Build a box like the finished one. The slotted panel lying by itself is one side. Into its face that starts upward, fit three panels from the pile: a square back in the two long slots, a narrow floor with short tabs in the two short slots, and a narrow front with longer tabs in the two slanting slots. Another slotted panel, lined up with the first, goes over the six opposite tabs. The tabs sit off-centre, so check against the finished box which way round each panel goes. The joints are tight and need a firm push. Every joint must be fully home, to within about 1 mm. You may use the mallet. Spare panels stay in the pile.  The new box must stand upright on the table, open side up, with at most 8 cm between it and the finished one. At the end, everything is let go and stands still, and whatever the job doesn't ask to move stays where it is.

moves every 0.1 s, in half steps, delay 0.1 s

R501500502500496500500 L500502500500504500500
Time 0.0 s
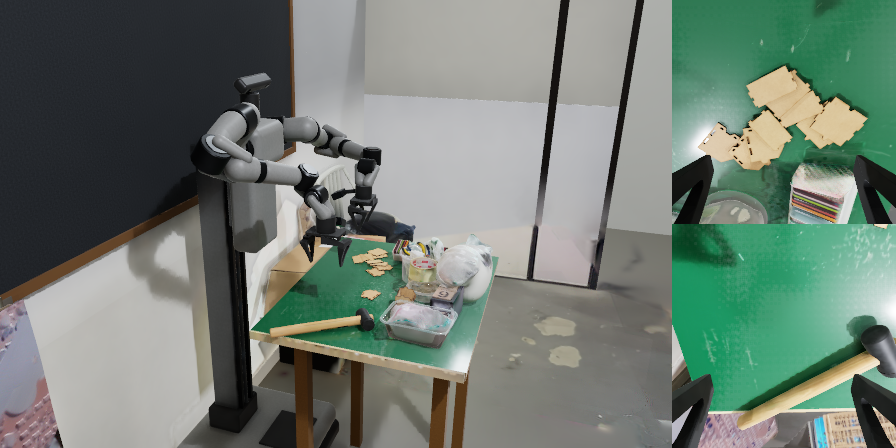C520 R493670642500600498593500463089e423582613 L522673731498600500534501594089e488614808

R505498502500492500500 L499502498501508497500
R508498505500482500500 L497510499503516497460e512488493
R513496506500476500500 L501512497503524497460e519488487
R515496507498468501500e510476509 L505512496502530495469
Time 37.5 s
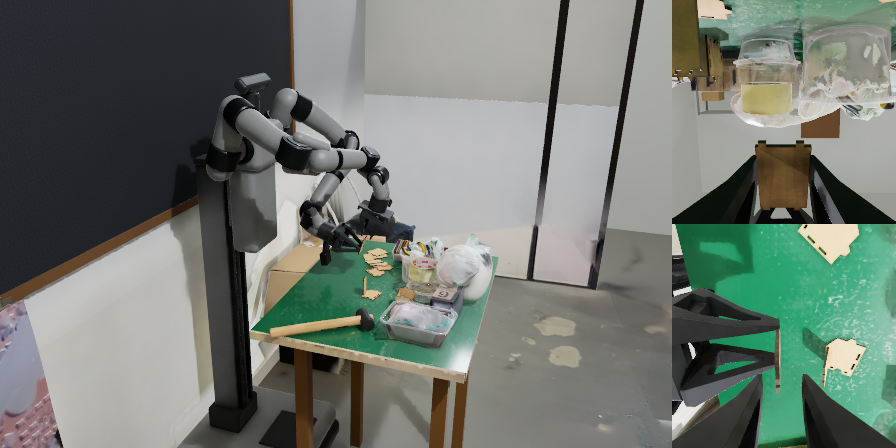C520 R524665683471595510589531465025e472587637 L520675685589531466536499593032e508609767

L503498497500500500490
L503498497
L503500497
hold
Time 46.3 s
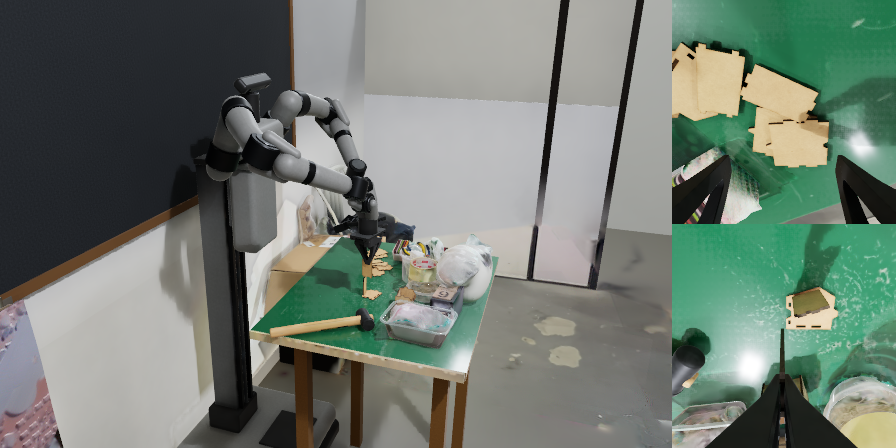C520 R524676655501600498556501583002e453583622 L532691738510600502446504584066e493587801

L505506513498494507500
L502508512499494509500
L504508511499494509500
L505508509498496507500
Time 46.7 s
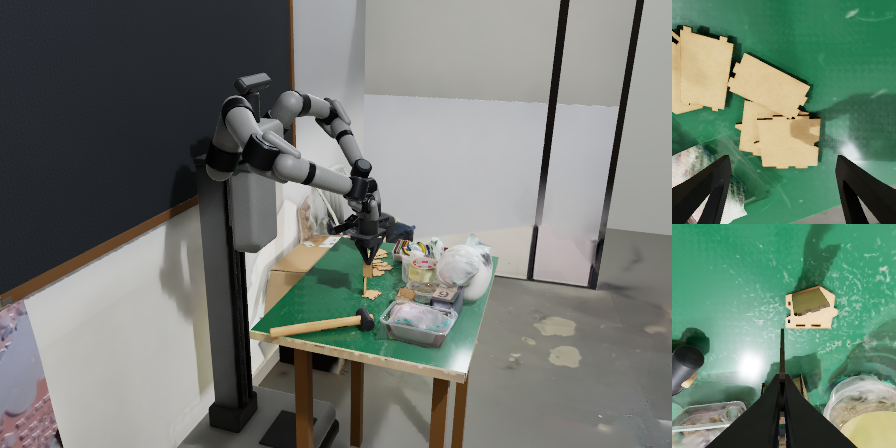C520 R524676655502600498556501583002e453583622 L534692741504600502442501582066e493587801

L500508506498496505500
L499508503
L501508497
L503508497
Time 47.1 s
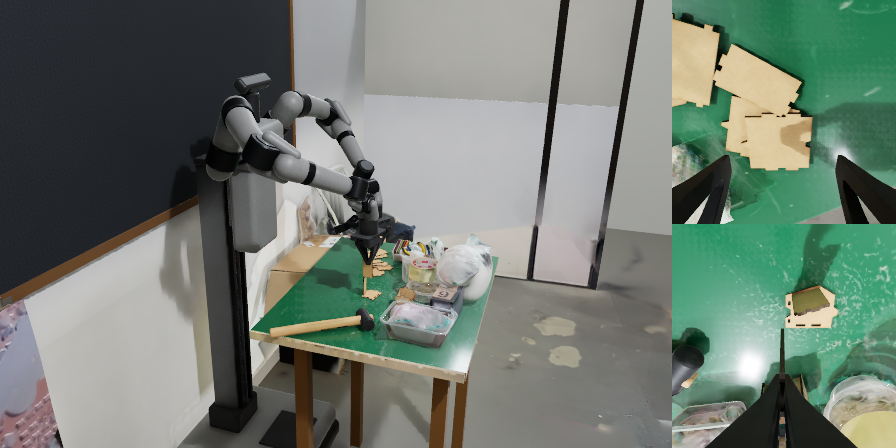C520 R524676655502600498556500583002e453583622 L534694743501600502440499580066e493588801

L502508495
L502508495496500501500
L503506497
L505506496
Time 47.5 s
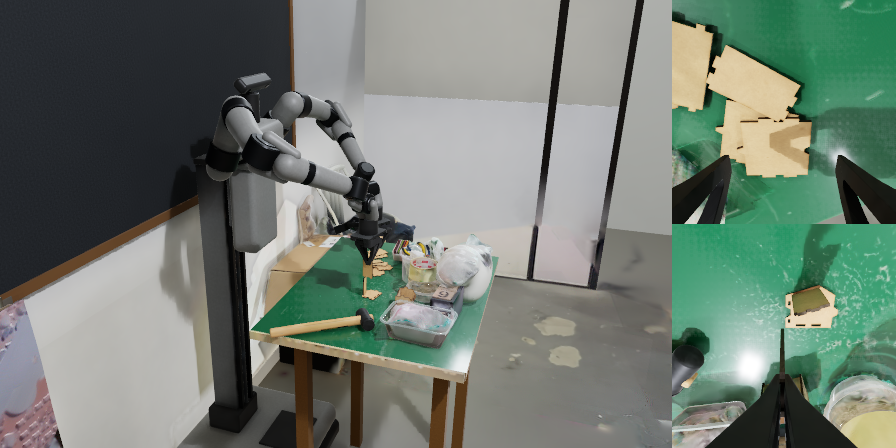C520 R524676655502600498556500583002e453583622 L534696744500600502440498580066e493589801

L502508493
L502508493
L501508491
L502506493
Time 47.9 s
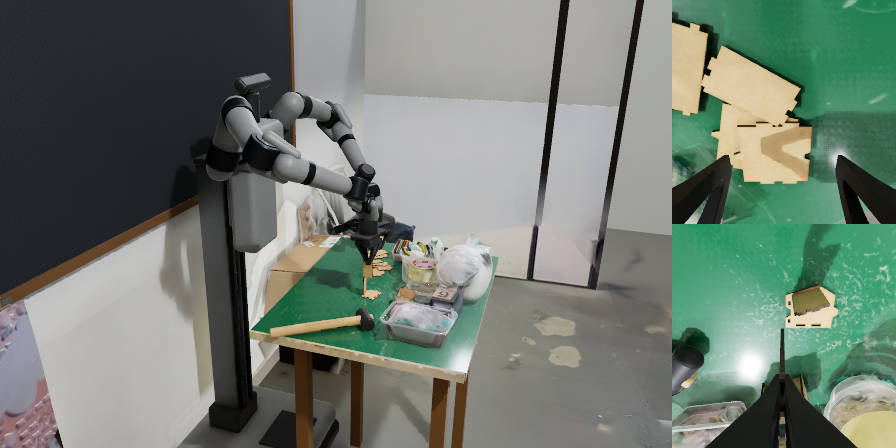C520 R524676655502600498556500583002e453583622 L533698743499600502440498580066e494590800

L504502494
L505498496
L505498496
L504498494
L504498494
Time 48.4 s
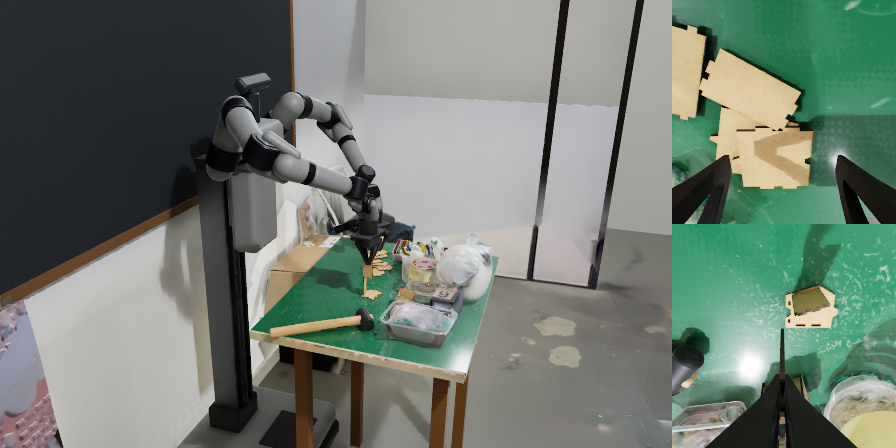C520 R524676655502600498556500583002e453583622 L533699743499600501440498580066e494591800

L502498495
hold
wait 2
R500512500 L499506498
R500524500 L499510498
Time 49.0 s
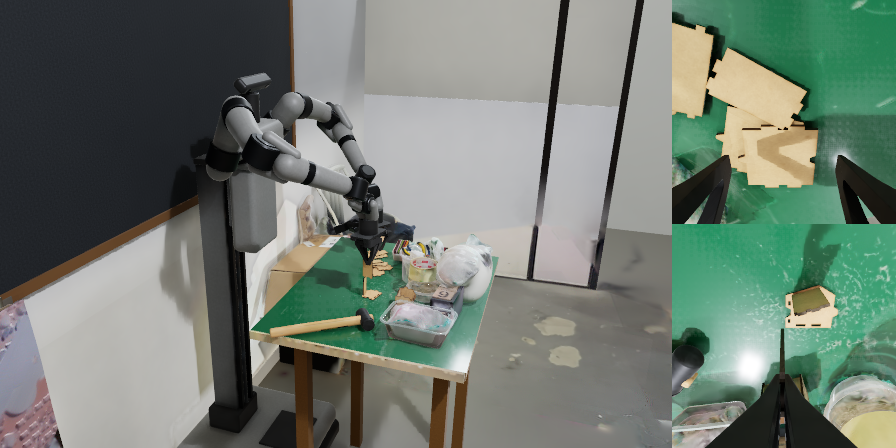C520 R524676655502600498556500583002e453583622 L534699743500600500440499580066e494591800

R498522501 L499510498
R498522505 L500510500
R501522504 L502510499
R501526502 L503510501
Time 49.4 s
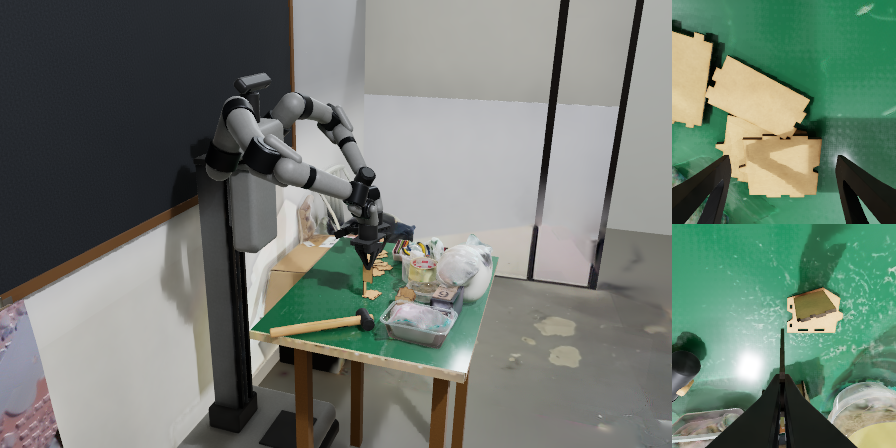C520 R524680654502600498556500583002e453585622 L533700742499600500440500580066e495592800

R499524503 L502508499
R499520503 L503506501
R499518503 L503506501
R498518501 L503506501
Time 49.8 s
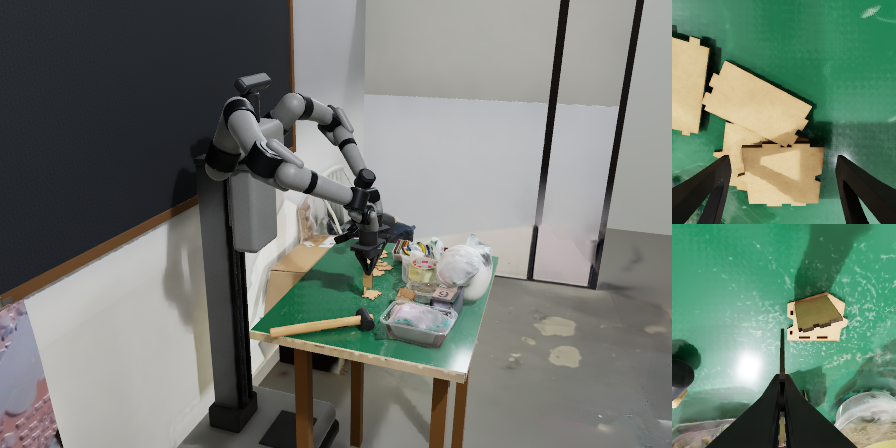C520 R524684654502600498556500583002e454588622 L533702742499600500441499580066e495594799

R498514501 L503506501
R499512503 L501506502
R501510504 L503506503
R501512504 L503504503
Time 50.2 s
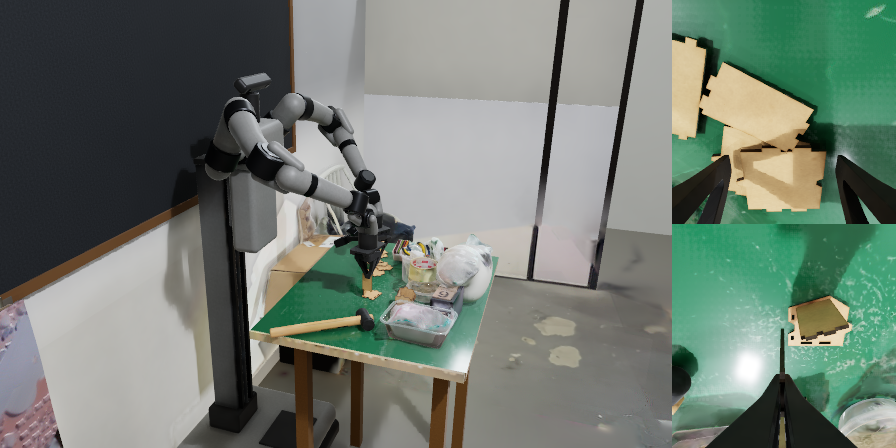C520 R524687654502600498556500583002e455589622 L533703742499600500441499580066e495594799

R499512503 L503504501
R499512503 L503504501
R500512504 L503506501
R501512504 L503506503
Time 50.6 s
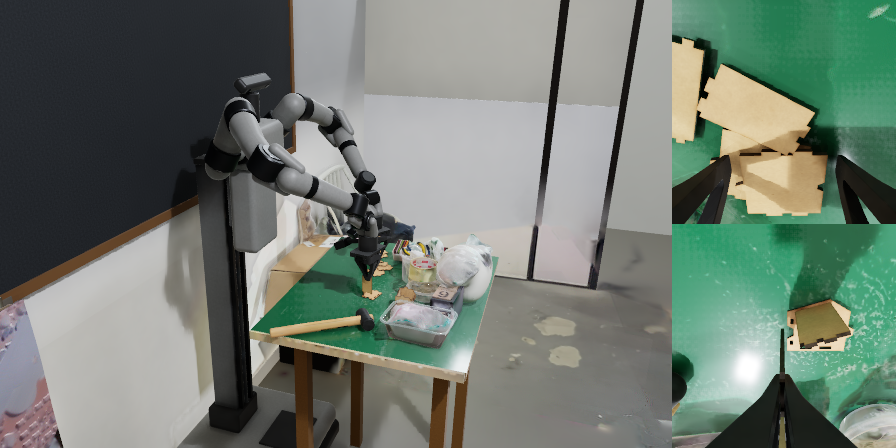C520 R524689655502600498556500583002e455591623 L533704742499600500441499580066e496595799

R501510502 L503504503
R499510503 L500504504
R500510504 L500504504
R500510506 L500504504
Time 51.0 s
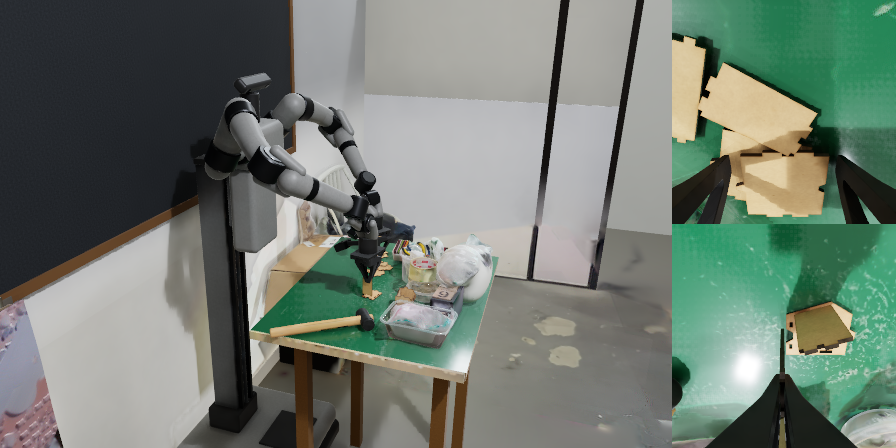C520 R524691655502600498556500583002e456592623 L534704741500600500441500580066e496595799

R500510506 L500504504
R501508504 L501504504
R499504503 L501504504500500500478
L500502504500500500478
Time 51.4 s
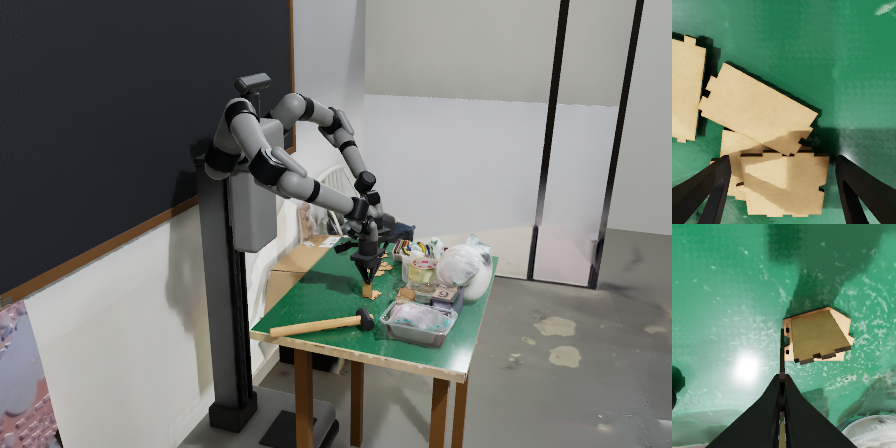C520 R524692656502600498556500583002e457593623 L534704741500600499441501580061e496595799

L496502506501500502488
L495502504501500502493
L494502502501500502493
L495502504501500502493
L494502502
L494502502
L495502504
L497502503
L497502503
L497502503
L497502503
L497502503
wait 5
R501500504500502500499
R500502506500504500499
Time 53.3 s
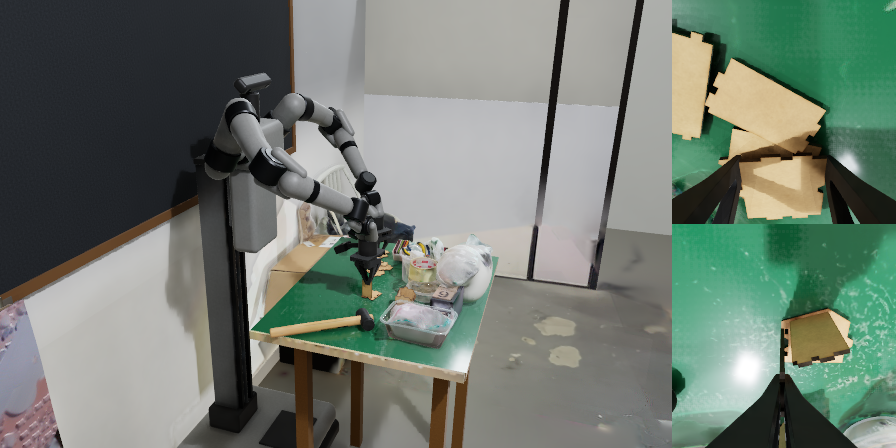C520 R524692656502600498557501582002e457593623 L535704741501600499441501581052e496596798

R499502503
R498502505
R498504505
R498506505
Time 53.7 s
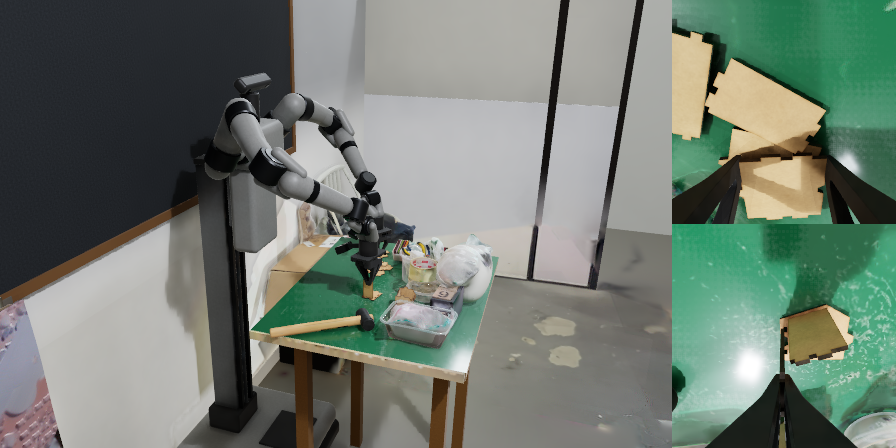C520 R525693655503600497558501581002e457593623 L535704741501600499441501580052e496595798

R497506503
R497504503
R496502501
R497502503
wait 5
R499502498503498501499
R499506498
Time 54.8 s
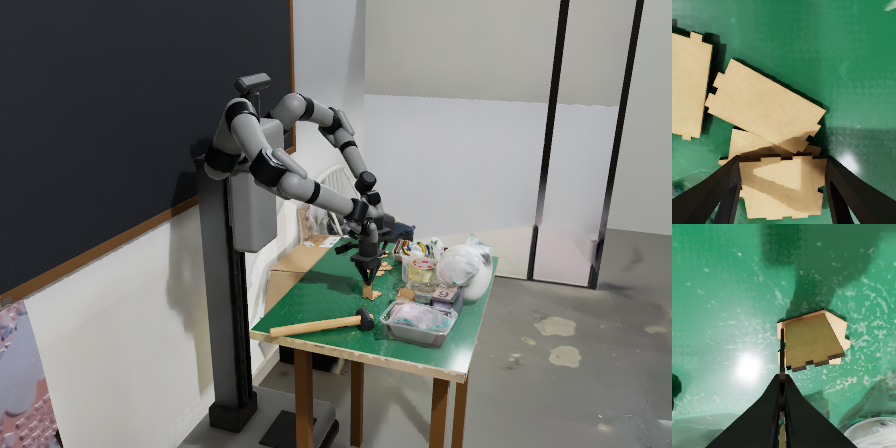C520 R524693656502600498558500582002e457594623 L535704741501600499441501581052e496595798

R497508499
R500510500
R500508500
R497508499
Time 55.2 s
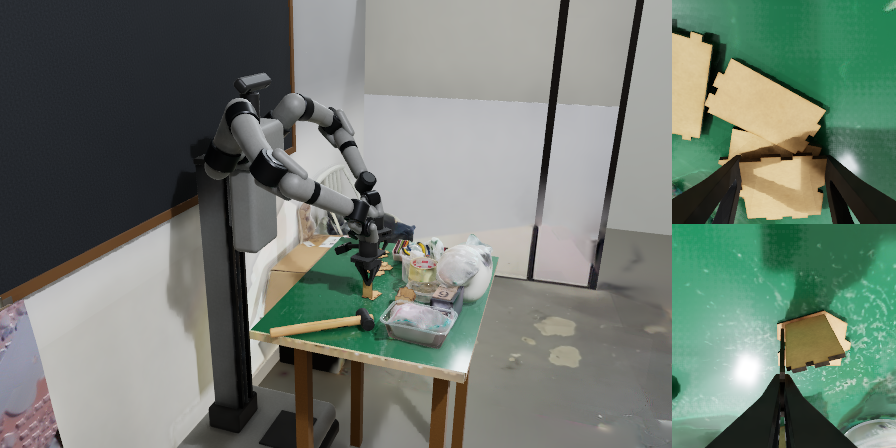C520 R524693656502600499557500582002e457594624 L535704741501600499441501581052e496595798

R497508499
R497504499
R497504499
R497504499
R497504499
R497504499
R497504499
R497504499
R497504499
R497504499
R497504499
R497500499 L498498501
R497498499 L498496501
R497498499501500502515 L498484501
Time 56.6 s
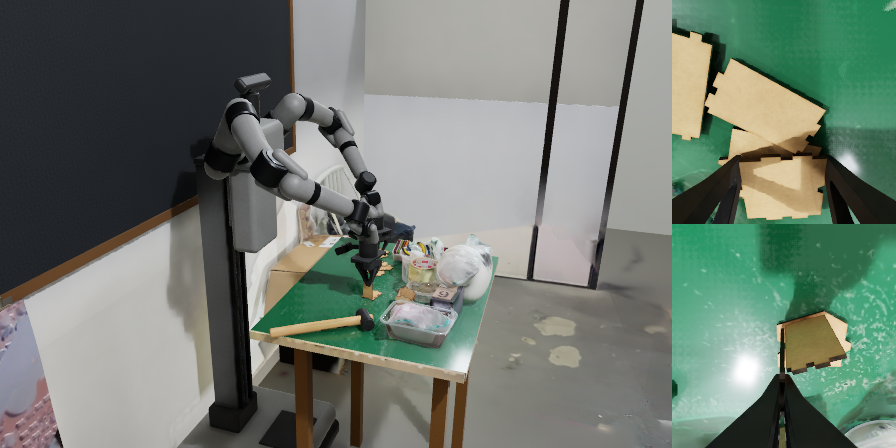C520 R524694656502600499557500582002e457594624 L535704741501600499441501580052e496595799

R498498501501500502515 L500472500
R498498501500500500512 L506472493
R502494499 L514466480495504493490
R502494499 L517458470492508490490
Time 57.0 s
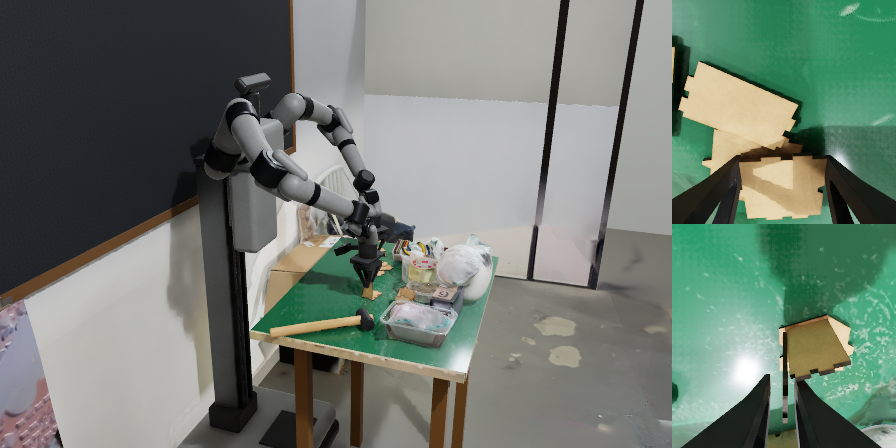C520 R524695656501600499557500582015e457594624 L532703744497600502440497580052e495593800

R504494500 L517456472491510488490
R504492499 L520460467489516483490
R504488499 L518464461485522478490
R503490501 L513470461487518483490
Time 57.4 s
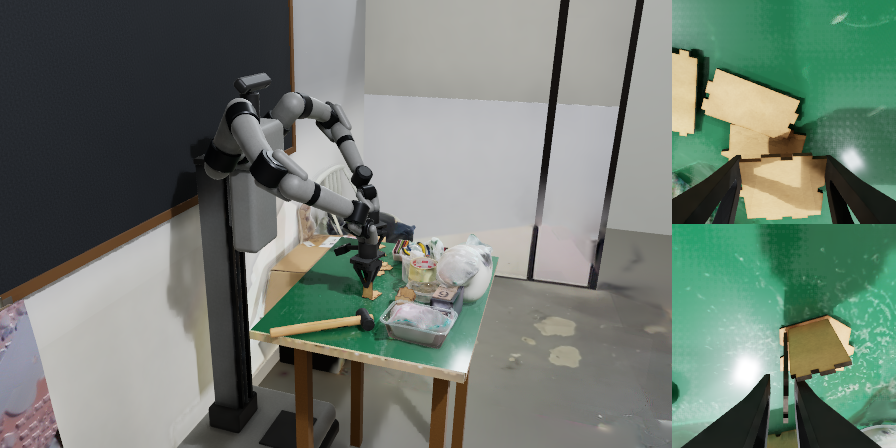C520 R524694656501600499557500582015e457594624 L531699742502600499447502585052e493591801

R501484502 L516472462487518481490
R502476499 L518472455485524478490
R501478497 L513474459487520481490
R501476497 L515472458487522481490
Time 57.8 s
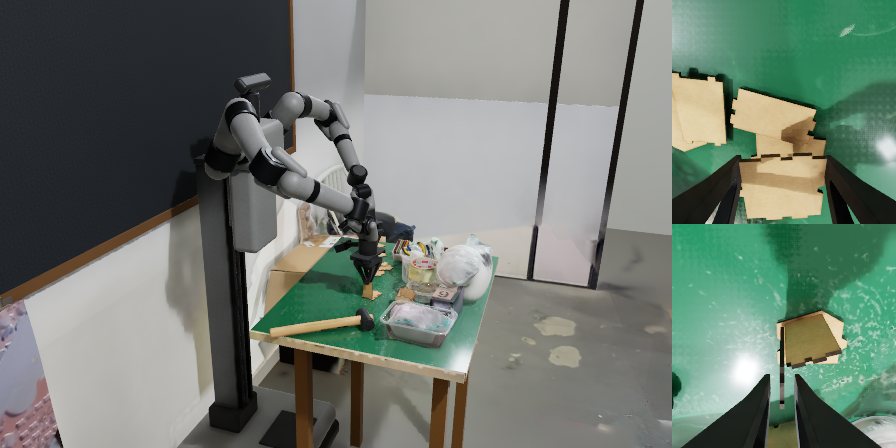C520 R524691657502600500557499582015e457592623 L530697738511599493459511590052e492589802

R500472500 L516468456485526476490
R501474497 L514470457486522480490
R498474501500498500511 L510472458485522482504
R495472504503496501511 L515470454484526478490
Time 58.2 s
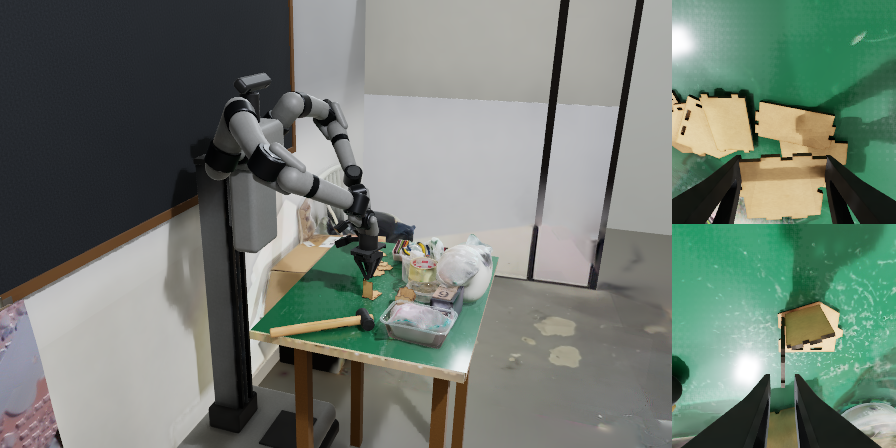C520 R524687656502600499557499582017e456590623 L530696734519597485474520595052e491589802

R498476505502496499507 L511472460487520481493
R500476506502494499500 L510470458487520481493
R499476513504490499500 L512468453484526478493
R499478513504492499500 L513470459485520482490
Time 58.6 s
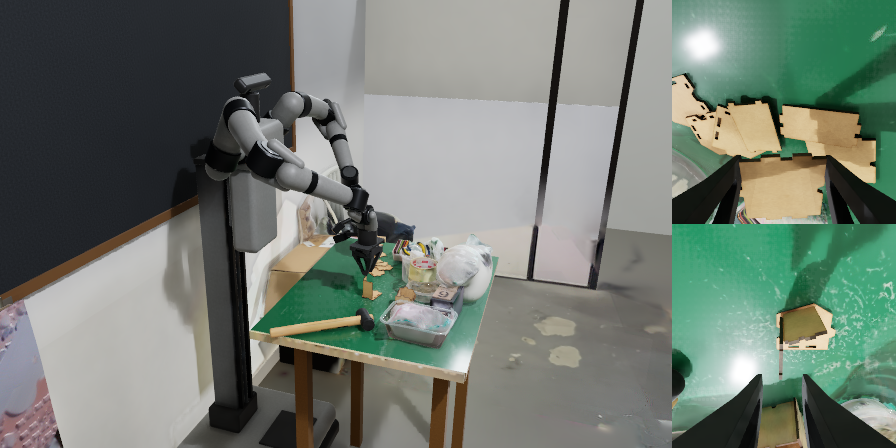C520 R523684658501600501554498584025e455588622 L529694729525594476490527596052e491588802

R500478513505492496500 L511470460486520484490
R498476518508490497500 L509468454484526480490
R500478517506490498500 L510470458487522481490
R502476518506490498500 L508470457487522481490
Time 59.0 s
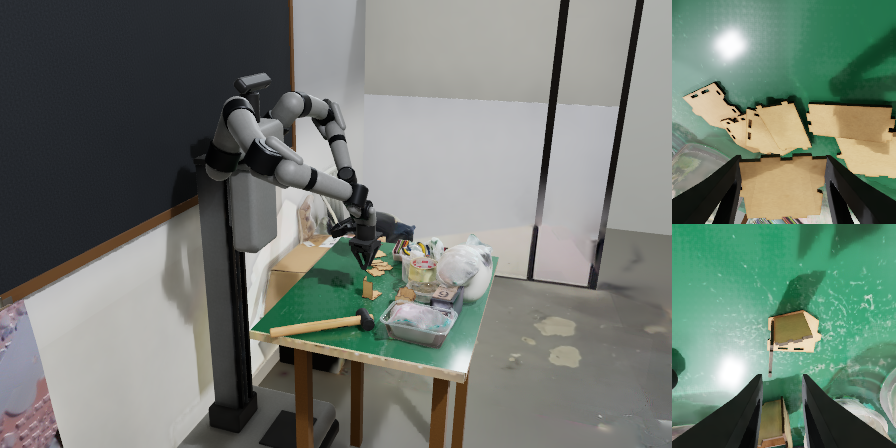C520 R522680660502600504549495587025e454586622 L528693725530590467507533594052e490588802

R499474522508488497500 L507468450484526478504
R499476522508490497500 L506468453483522483490
R499476520507490495500 L509468454485522482493
R497476520509490497500 L510468452484526478493e501512502
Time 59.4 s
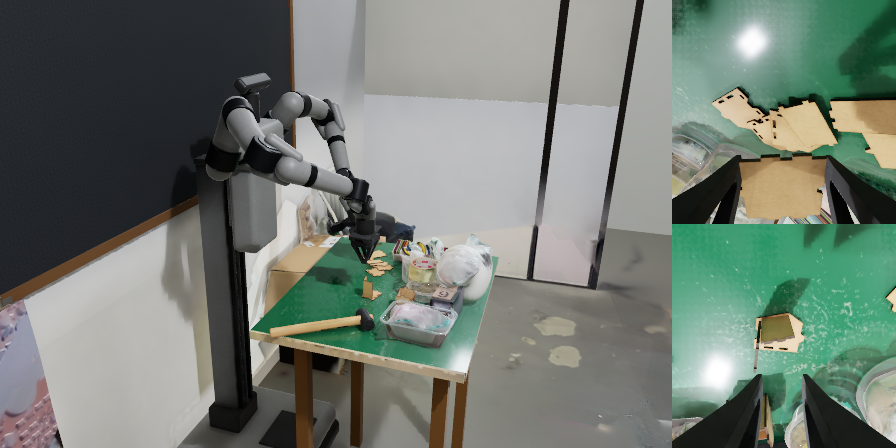C520 R522677664503600508543491590025e454585622 L527691722533585458523536590052e490589803

R498478518508490497500 L508470457485522482493e501512502
R501478515505490496500 L503472456484520485490
R499476520508488497500 L504470458485526482490
R500478517508490497500 L504472460486522484490
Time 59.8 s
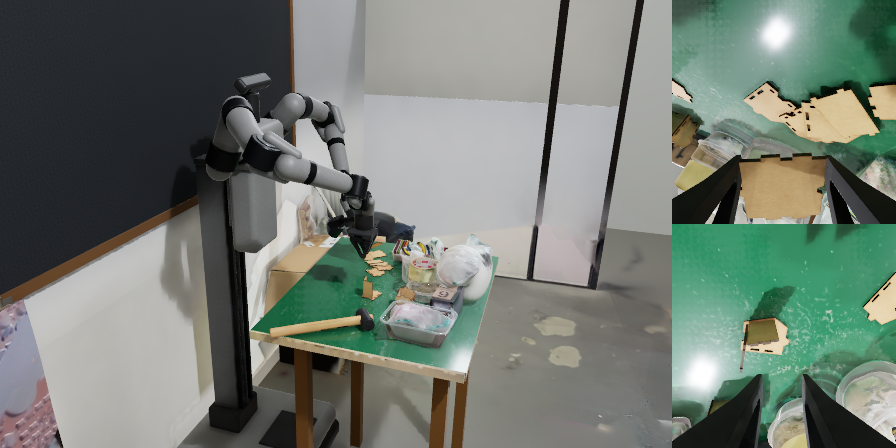C520 R521673667503599513537486592025e453583622 L527689716534578447540539583052e490591803

R501476515505490496500 L508474463487520481504
R496476518508488497500 L505472456484524480500
R498478518505490496500 L504472460486522484490
R501478515505492496500 L506470457486522484490
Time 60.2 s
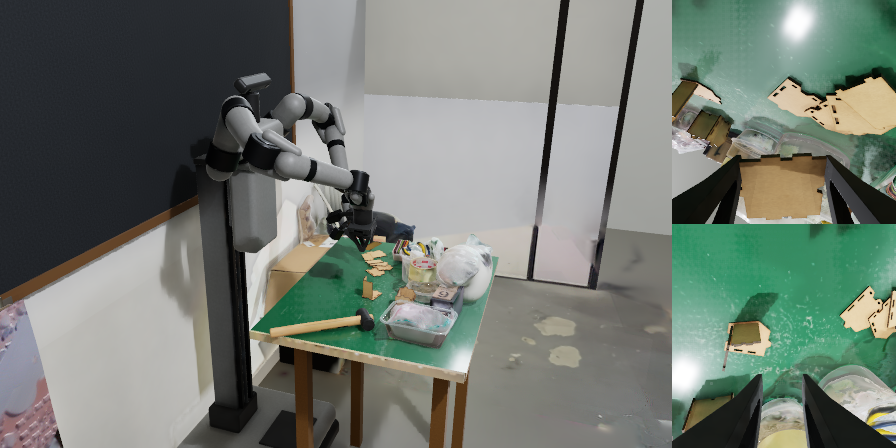C520 R521669670503598518530482594025e453582622 L526687712533572438555538574052e491592802

R498476518508488497500 L504468454484526480490
R499478515506490498500 L504472458485522482504
R501478515505490496500 L503472461485522482500
R497476520507488495500 L502470459484526480490
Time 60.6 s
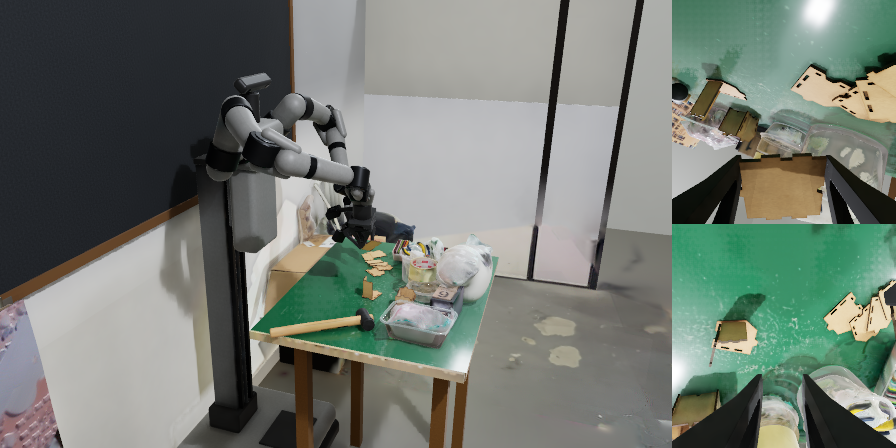C520 R520666673503598522524478594025e453581622 L525686708530565430569536563052e492594801

R499478520505490496500 L503470461486522484490
R499480515506490498500 L504470458486524484490
R498476518508488497500 L503468456484528480504
R499480515506490498500 L504468460486522484500
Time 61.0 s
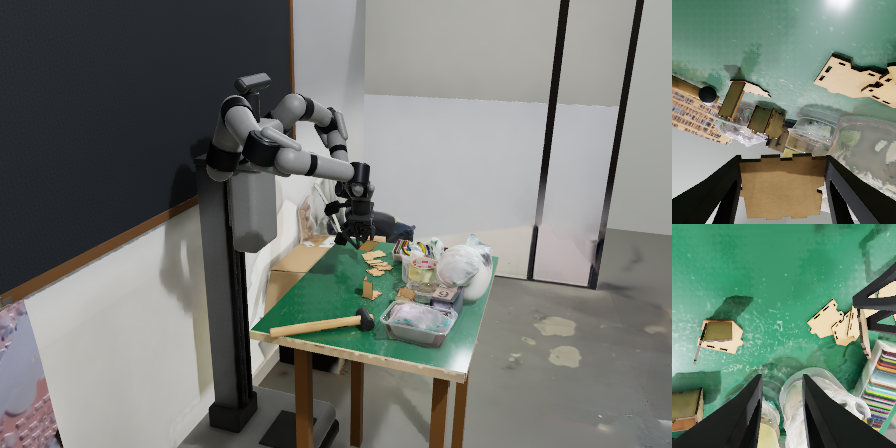C520 R519662676503596526517474595025e453581622 L524685704525558422580532550052e493596800

R500486513503492497500 L506466457486522484490
R499486515505492496500 L505464456484526480490
R499486513506492498500 L507468461485522482490
R497494510 L503468463486520484504
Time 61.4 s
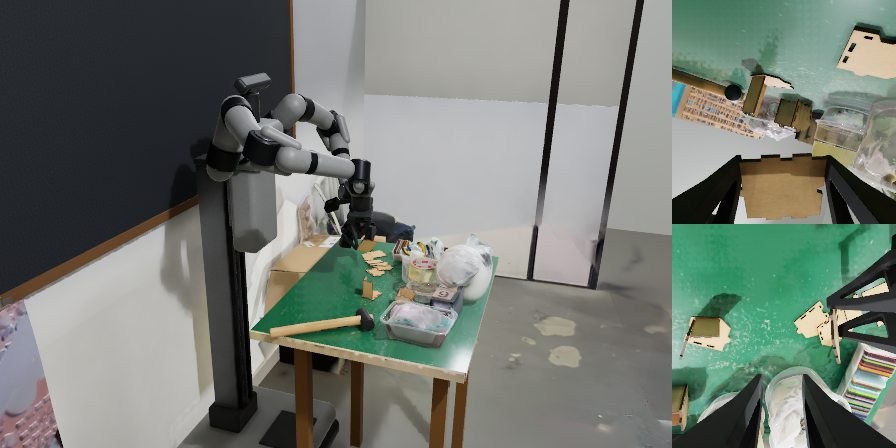C520 R519660679503596529512470595025e453580622 L523683699518551416589527536052e495598798

R500502506 L503468463486522484500
R501502508 L504466460485524482490
R500502506 L507468468487516488490e522490473
R500504506 L503472469488516490490e522486468
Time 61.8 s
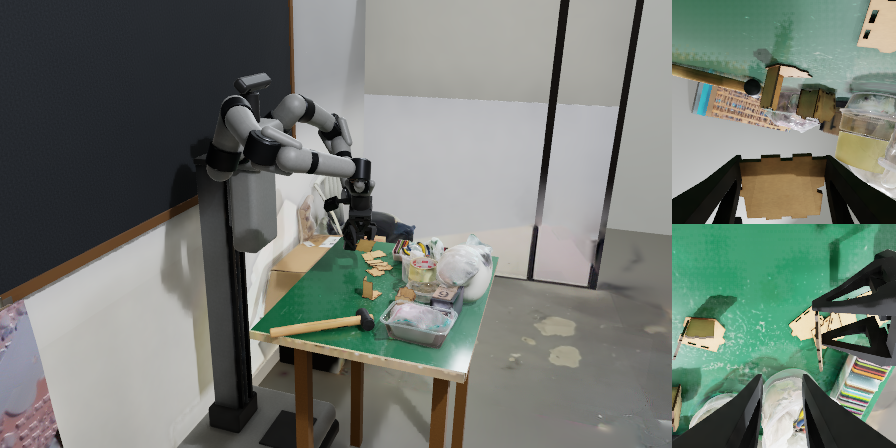C520 R519659680502595530511470595025e453581622 L522682696512546412595521523052e497601796

R501506504 L505468468488518485504
R502506506 L513458459487518481500
R502506506 L504464464489518487490
R501504504 L505470473490514491490e519484472
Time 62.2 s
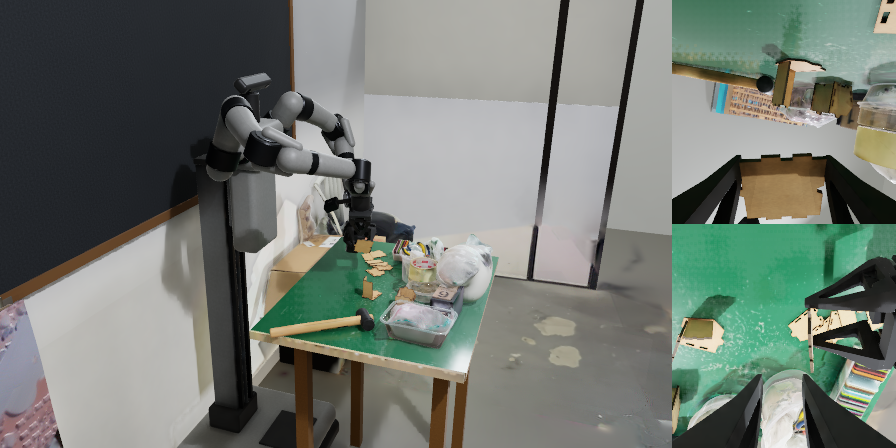C520 R519660680503595530510470595025e454581622 L521681693506542410598517514052e500600792

R501504504 L507468474490514489490e520480467
R501504504 L507468472490514489504
R501506504 L507464468488514490500
R501504504 L502470471490514489490
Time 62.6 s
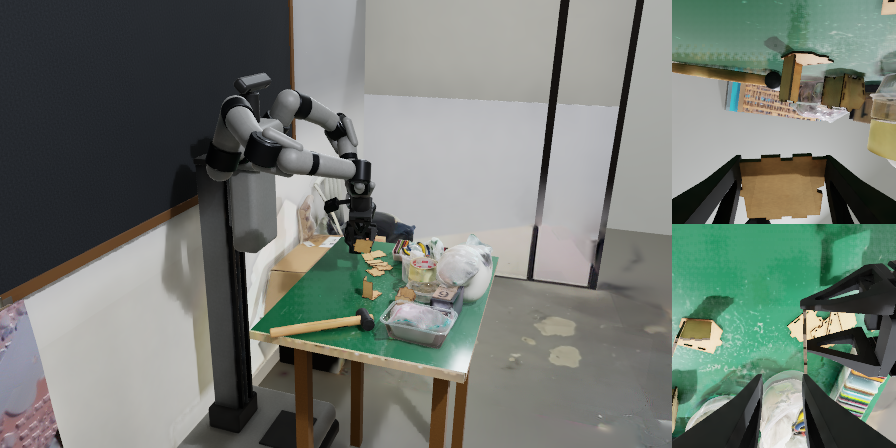C520 R519661681503595530510470595025e454581623 L521680691502539408599513508052e502599788

R501504504 L505470473490514489490e517482466
R501504504 L504468471490514491490e520478461
R501504504 L504468471492512490504
R501504504 L507462468490512489500
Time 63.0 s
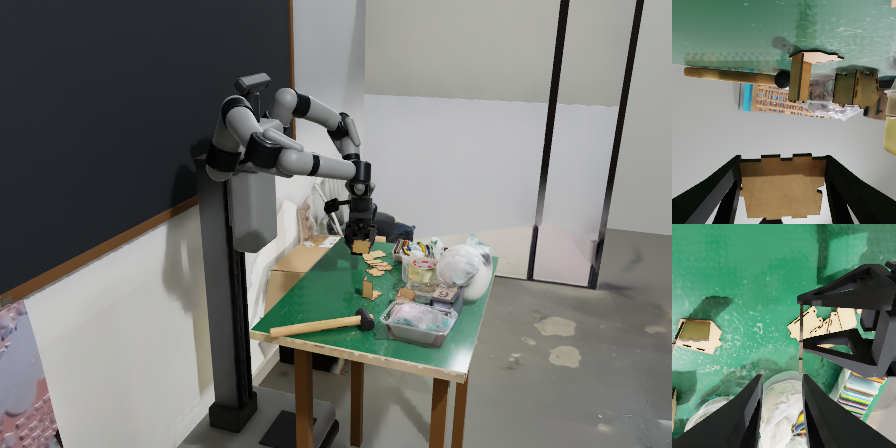C520 R519661681503595530510470595025e454582623 L520680690498537407600509501052e504598784

R501504504 L503472473490512491490
R501506504 L503474473490514491490e516486462
R501506504 L502470470490514491490e518482457
R501506504 L502468470492514490504
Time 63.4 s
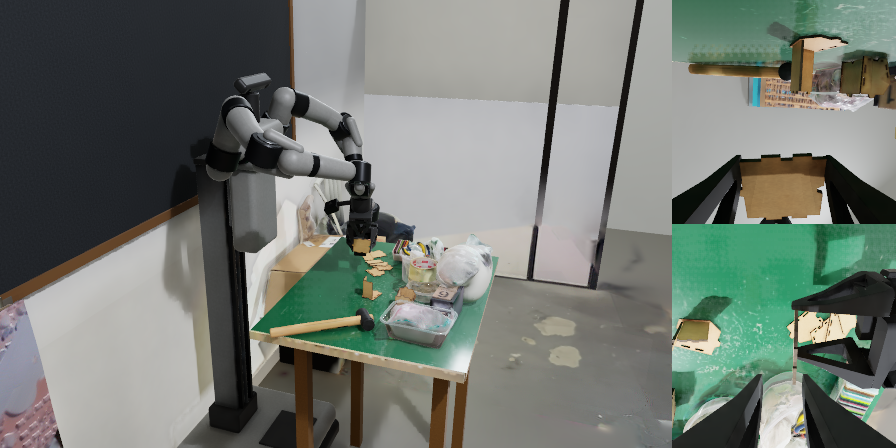C520 R519662681503595530510470595025e454582623 L520679689494535407600504495052e506597780

L505464468489510493500
L503474480492508496490
L503476484494506496490
L502476482494504496490
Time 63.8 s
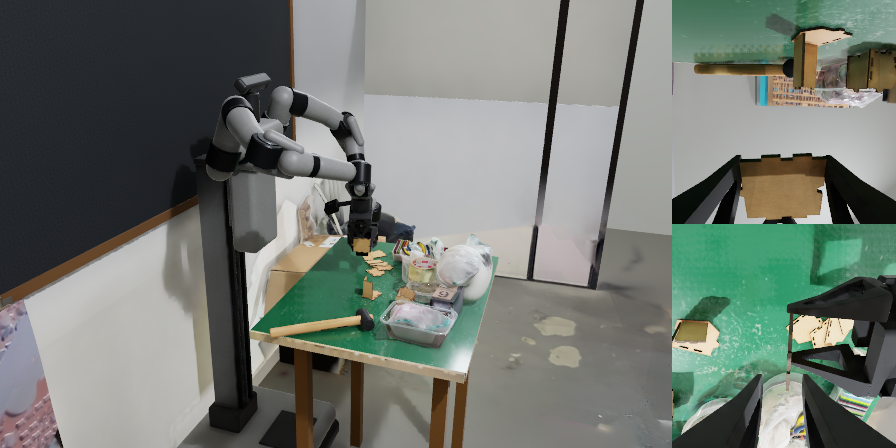C520 R519662681503595530510470595025e454583623 L520678687492534406600502492052e507596777

L501476480493504498504
L501480485495504498500
L498488490497502499490
L499494496
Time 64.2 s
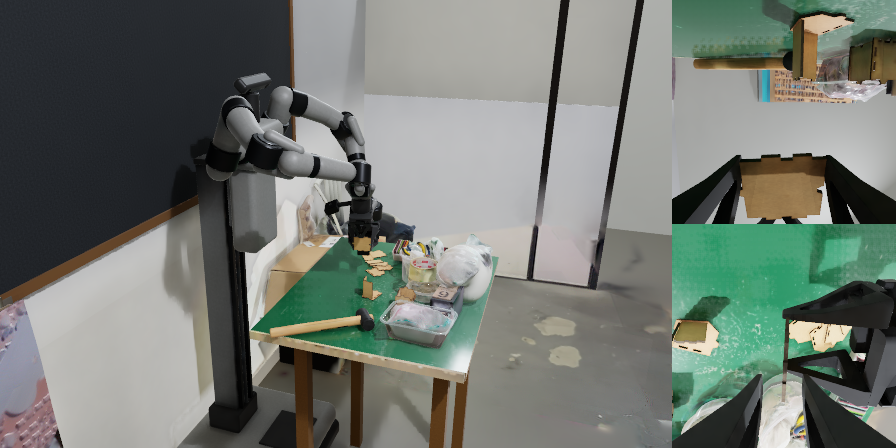C520 R519662682503595531510469595025e454583623 L521676685491532406600501491052e507596777

hold
L500498500500500500504
hold
L500500500500500500490
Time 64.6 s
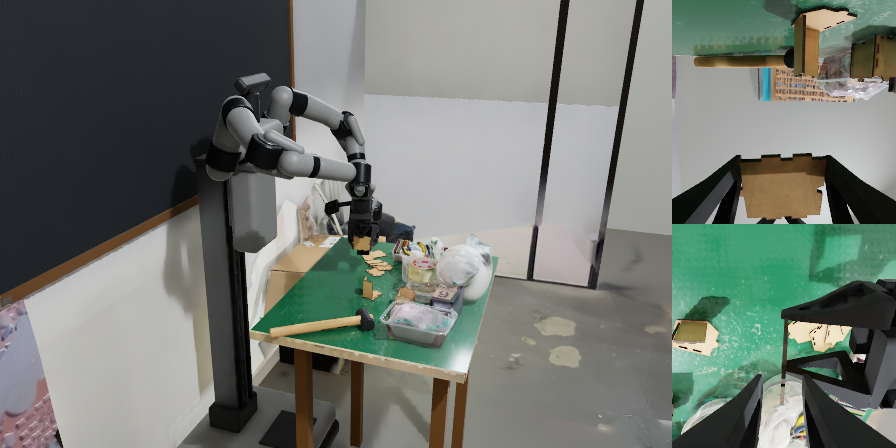C520 R519662682503595531510469595025e454583623 L520675685491532406600501490052e507595777

hold
L501502502500500500504
R503504501503502501500
R503508501503506503500 L502500499500500500490
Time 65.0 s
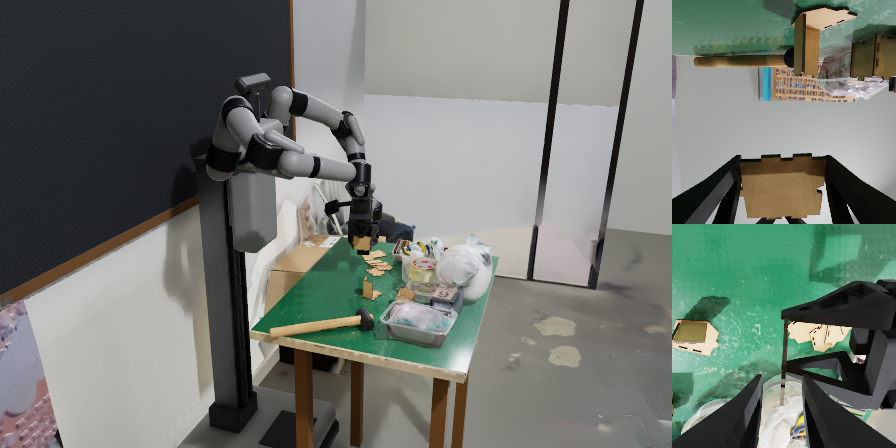C520 R519663682503595531510469595025e455583623 L520675685490532406600501490052e507595777

R503510503503506503500
R502510506
R500510506503502503500 L500500500500500500504
R501508504
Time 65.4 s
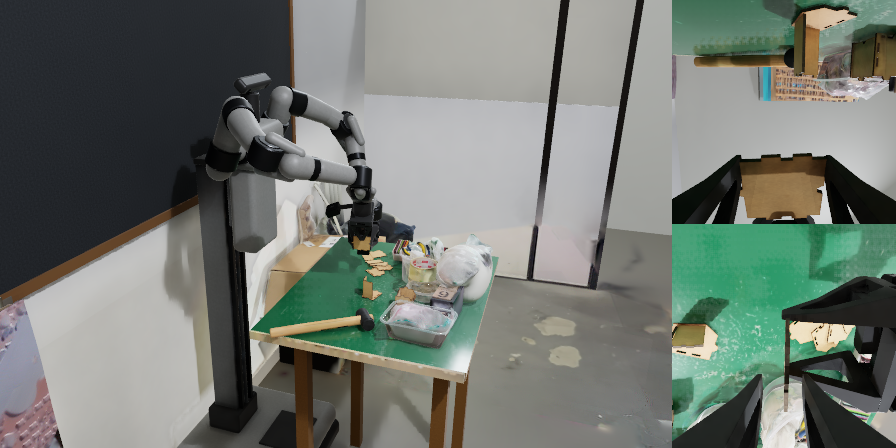C520 R520665682503595532513468594025e455584623 L520675685490532406600501490052e507595777

R501508504 L500500500500500500490
R500506506
R500508506 L500500500500500500504
R501504504
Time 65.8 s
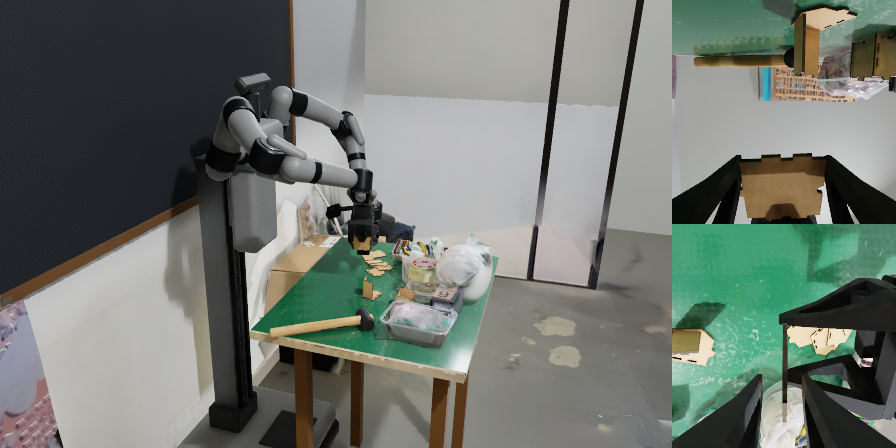C520 R520666683502594533514467593025e456586623 L520675685490532406600501490052e507595777

L500500500500500500490
R500500500500500500475
R500498500500500500475
R500498500500500500487 L500500500500500500504
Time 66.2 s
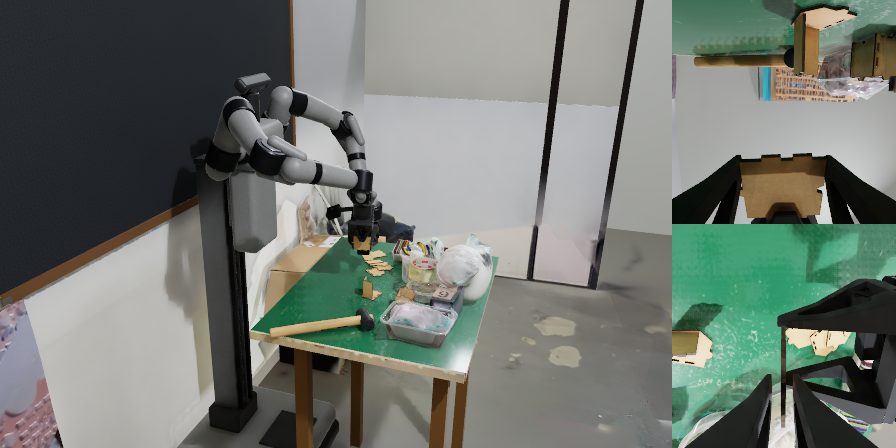C520 R520667683502594533514467593008e456586623 L520675685490532406600501490052e507595777

hold
L500500500500500500490
hold
hold
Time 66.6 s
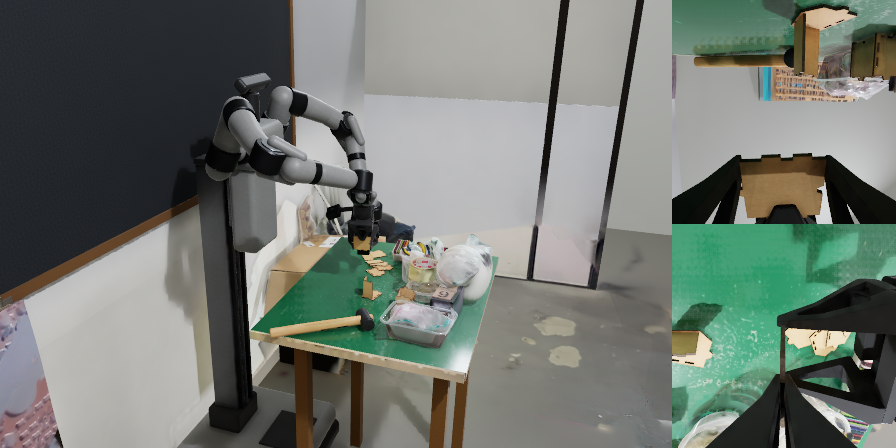C520 R520667683502594533514467593002e456586623 L520675685490532406600501490052e507595777

L500500500500500500504
hold
L500500500500500500490
L500500500500500500517
